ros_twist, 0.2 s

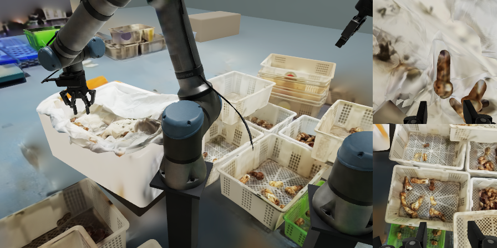R 499 -206 752, 13 33 -93, 93 -36 0, 50. L 161 739 470, -12 -6 -99, -40 92 0, 46. Camera -580 16 979, 81 28 -52, 33 -94 0

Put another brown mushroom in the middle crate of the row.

right_twist: {linear: {x: 0.000, y: 0.000, z: 0.000}, angular: {x: 0.00, y: 0.00, z: 0.00}}
right_gripper: {position: 0.049}
left_twist: {linear: {x: 0.000, y: -0.001, z: -0.026}, angular: {x: 0.00, y: 0.00, z: 0.00}}
left_gripper: {position: 0.046}
